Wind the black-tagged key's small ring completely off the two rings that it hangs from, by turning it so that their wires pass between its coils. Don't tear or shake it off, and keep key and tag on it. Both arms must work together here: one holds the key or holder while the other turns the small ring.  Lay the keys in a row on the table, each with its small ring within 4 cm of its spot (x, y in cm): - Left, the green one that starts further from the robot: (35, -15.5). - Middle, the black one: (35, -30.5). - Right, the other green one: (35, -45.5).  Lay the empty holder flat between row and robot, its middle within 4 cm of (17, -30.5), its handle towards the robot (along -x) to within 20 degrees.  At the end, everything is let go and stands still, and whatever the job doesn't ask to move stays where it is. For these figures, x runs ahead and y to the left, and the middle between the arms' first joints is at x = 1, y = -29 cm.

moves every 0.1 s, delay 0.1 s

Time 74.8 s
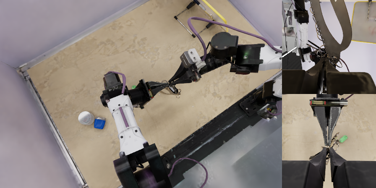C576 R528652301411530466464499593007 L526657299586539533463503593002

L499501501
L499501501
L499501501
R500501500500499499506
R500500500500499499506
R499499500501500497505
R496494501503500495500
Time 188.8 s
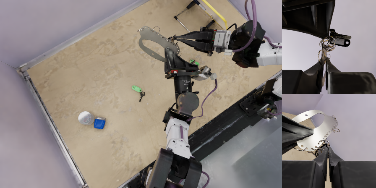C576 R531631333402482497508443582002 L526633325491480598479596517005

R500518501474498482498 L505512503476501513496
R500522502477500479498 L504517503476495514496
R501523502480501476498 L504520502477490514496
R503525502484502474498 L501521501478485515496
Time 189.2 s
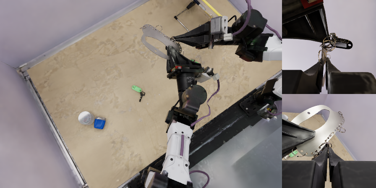C576 R530631333400496496498464593002 L528631326491499600469595498005

R504524502487503473498 L498520500479483516496
R504524502488504473498 L498520500479484517496
R504526503489504472498 L497521500479485518496
R503525502493503479498 L494521499483488514496
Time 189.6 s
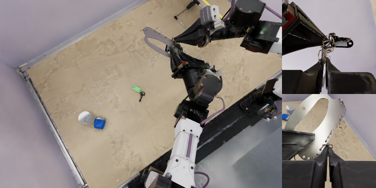C576 R530633333401515496492477597002 L529632326480512597461590481005

R502524502497502486498 L492520497487491511496
R502520501500502492498 L492518497492493507496
R500513502502501496498 L490512498495493505496
R498508504503501498498 L488507499498492504496
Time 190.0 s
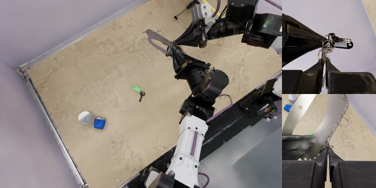C576 R531637333405531496491487599002 L531636326475523594453583468005

R498506504504501499498 L487505499499492503496
R498504504504500500498 L487504499499493503496
R499502503504500500498 L488501498500494502496
R500500503503500501498 L489499498501495502496
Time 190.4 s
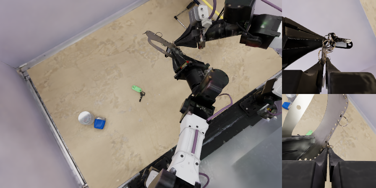C576 R531639333406533496492487599002 L531638326473524593452581465005

R500499502 L491499498501496501496
R500500502 L492499499501496500496
R500500502 L494499499
R501500502 L495500499
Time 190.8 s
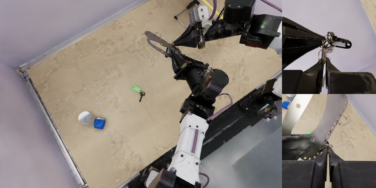C576 R530638333406533496491485598002 L530638326471524593452580465005

R501501502 L497500500
R501502501 L497501500
R501502500 L498501500
R501503500 L498502500
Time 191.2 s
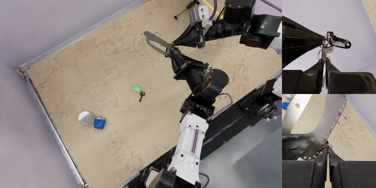C576 R530638333405532496491485598002 L529637326470523593452580465005

R501503500 L498502500
R501503500 L499502500
R501502500
R501502500
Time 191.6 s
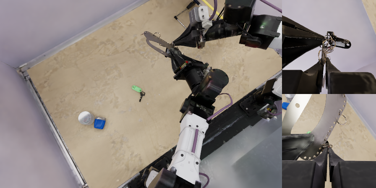C576 R530638333405532497491484598002 L529637326470523593453581465005

R501502500
R501502500
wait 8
L501501498502494500496
L502501497505487499496
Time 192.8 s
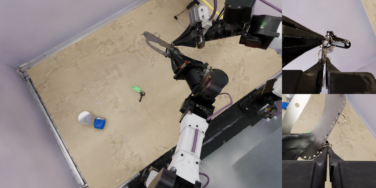C576 R530638333405532497491484598002 L529638326469523592453581464005

L503501497508480498496
L508495497512479496496
R500496500 L512489496515479495496
R499496499 L511487495516478494496
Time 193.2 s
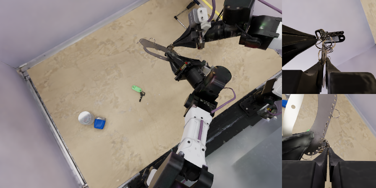C576 R531640333406533497491484598002 L527641326451520585459581458005

R499496499 L512488495517478494496
R499496499 L512488495518478494496
R499496499 L511487495515485494496
R499496499 L509486495512491495496
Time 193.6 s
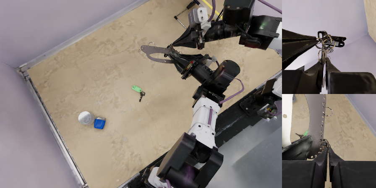C576 R531640333406533497492484598002 L529642325434512574468585458005

R499496500 L508485496509497495496
R499496500 L507486497508498496496
R500496501 L508486498508499496496
R500497501 L508486498508499496496
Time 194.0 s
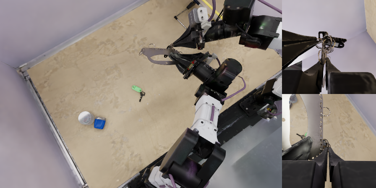C576 R530639333406533496491485599002 L529642325430510571471586459005

R500497501 L507487498507499496496
R500498501 L505488499505500497496
L503492499504500498496
R501502501 L501495500502500498496
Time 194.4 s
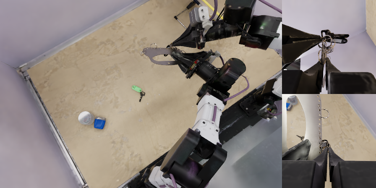C576 R530638333405531496491485598002 L530640325430508571473589462005

R501503501 L501496500
R501505501 L501497500
R501505501
R502506501
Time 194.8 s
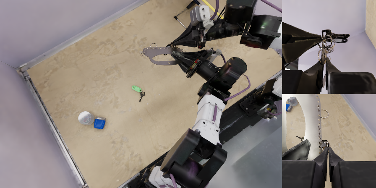C576 R530637333405530496491484598002 L530639325429508570475590465005

R502506501
R501506501
R501505501
R501504501
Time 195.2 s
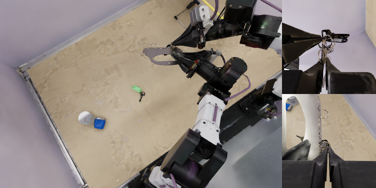C576 R530637333405531496491484598002 L530639324429508570474590464005

R501504501
R500504501 L500498500
R500503501 L500498500
R500503501 L500498500
R500503501500500497498 L498498501498508501496
R500503500500500495498 L496497501495515502496
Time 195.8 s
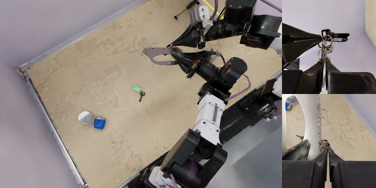C576 R530638333405532497491485598002 L531639325430508571474589463005

R499502500500500493498 L494497501492521503496
R498502500501499493498 L493497502490523503496
R497503501501500493498 L492500505489524504496
R498507502501500492498 L493506507486525506496
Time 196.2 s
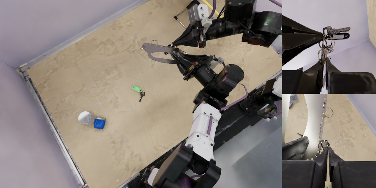C576 R530636332407536496490485598002 L530636324444512582468588465005

R499513502500500487498 L495512507487519507496
R499517502500500484498 L497516506489512506496
R499520501500500481498 L498519505491507505496
R501523500500500479498 L497522504492504505496
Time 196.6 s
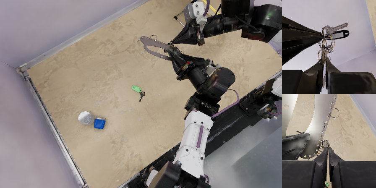C576 R529635333409541497489485598002 L528635324457517589462585465005

R502520499500500484498 L497520503493503505496
R503517500500500489498 L497517502494502504496
R504514499500500493498 L497515502495502504496
R502511498500499495498 L497513502496501503496
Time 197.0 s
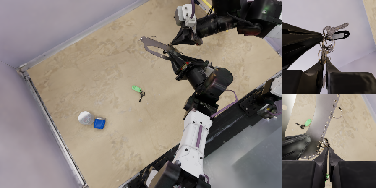C576 R529638333416554498488486598002 L528637325459520589460584463005

R501510498499499496498 L496512501496501503496
R500509498499498497498 L495511501497500503496
R499508498499499498498 L495510501497500503496
R499505498 L497507501498500503496
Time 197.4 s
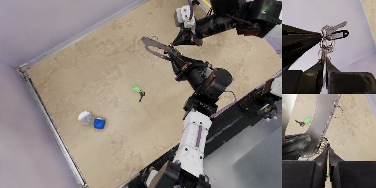C576 R530640333418557498488486598002 L528639325461522589458582462005

R499502498 L497503501
L498502501
L499501501
hold
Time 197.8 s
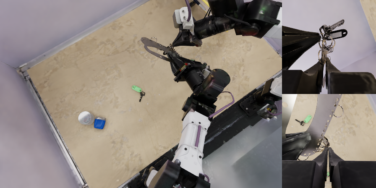C576 R530641333418557498488486598002 L528640325460522589456580460005

hold
hold
hold
hold
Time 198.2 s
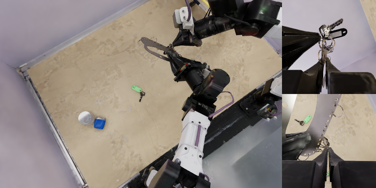C576 R530641334418557498488486598002 L528640325460522589456581461005

hold
hold
hold
hold
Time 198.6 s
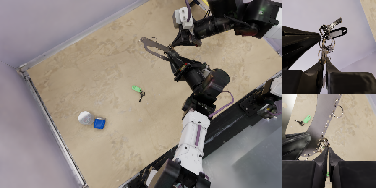C576 R530641334418557498488486598002 L528641325460522589456581461005

hold
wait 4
R501499499505496498498 L502500500501496499496
R501499498510493497498 L504500501502493499496
R501499498514490495498 L506500502504490498496
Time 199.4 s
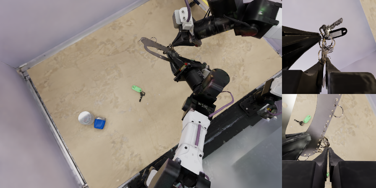C576 R530641334418557498487485598002 L527641325459522589456580460005

R500498498517488495498 L508497502505489497496
R500497497513490495498 L508495501505492496496
R498496497508493497498 L505493500505495496496
R498497496504495498498 L504494500503498497496
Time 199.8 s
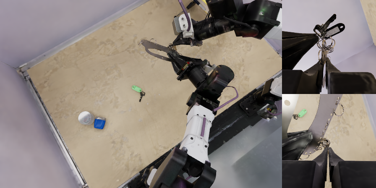C576 R531641334420560500479472594002 L528642326451520585460581458005

R498499496501496498498 L504496500502499498496
R498499496501497498498 L504496500
R498499496500498498498 L504496500
R498500496 L504496500
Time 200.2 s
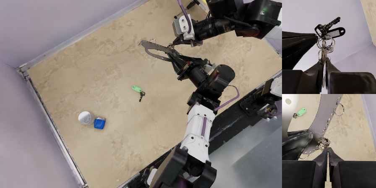C576 R530641334420560499477470592002 L528641326449519584461582458005

R499502497 L503498501
R500504498 L502499501
R501504499
R501503499
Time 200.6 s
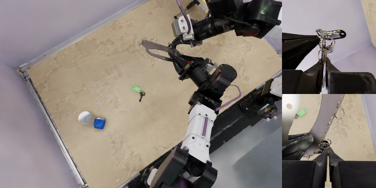C576 R530640334420561499476470592002 L529641326449519584462583459005

R501502499
R501501499 L500498501
R501502499 L500498501
R500501499
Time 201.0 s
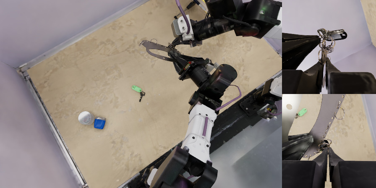C576 R530640334421561499475470592002 L529641326449519584462583459005

hold
hold
hold
hold
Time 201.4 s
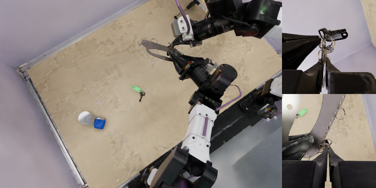C576 R530640334421561499475470592002 L529641326449519584462583459005

hold
hold
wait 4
R498499498497498506498 L498496498499502503496
R496497496494497513498 L496494497497504506496
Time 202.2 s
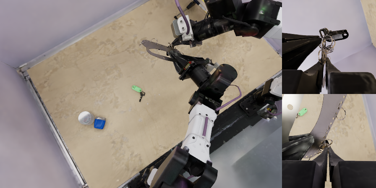C576 R530641334421561498475470592002 L529641326450519584462583459005

R494496495491495519498 L494492495495505508496
R494492493489495523498 L494491493494506509496
R495484494491495521498 L493490493495504507496
R493482493490494522498 L491488493495504507496
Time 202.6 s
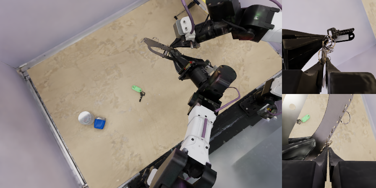C576 R529644333416554493475474593002 L530641326452520586456579457005

R493485493489493522498 L491489493493504508496
R493488492486492524498 L492491493490504509496
R494488492485492524498 L493491492489504509496
R496488493489494519498 L494491493492503506496
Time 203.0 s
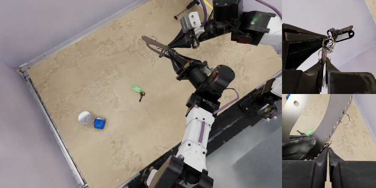C576 R526641332408536485476478595002 L528639325452522585450573454005

R498486496493496514498 L496491495495503504496
R500487499497498509498 L498491497498502502496
R501491500499498506498 L498494498
R502495500500499505498 L499497498498502501496
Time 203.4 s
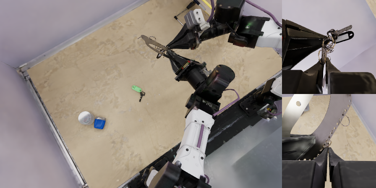C576 R524640330405522478474485595002 L527637324452524585447569451005

R503496500500499504498 L500498498497502501496
R503496500500499503498 L500498498
R502496501 L500498499
R502496501 L499498500
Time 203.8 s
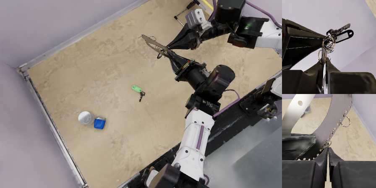C576 R525639330405520476473485595002 L527637323453526585446567450005

R502497502
R502498502
R502498501
R501498501
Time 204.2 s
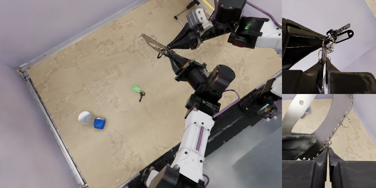C576 R525639330405519476473485595002 L527637324454526585445567450005

hold
hold
hold
hold
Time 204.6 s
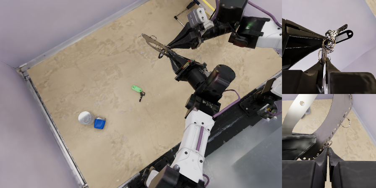C576 R525638330405518476473484595002 L527636324454526585445567450005

hold
hold
hold
hold
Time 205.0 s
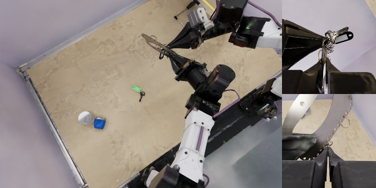C576 R525638330405518476473484595002 L527636324455526585445567450005

hold
R500500500503504497498 L498501497506494500496
R500501500505507494498 L497502494512489500496
R500500501505507494498 L497502494512489500496
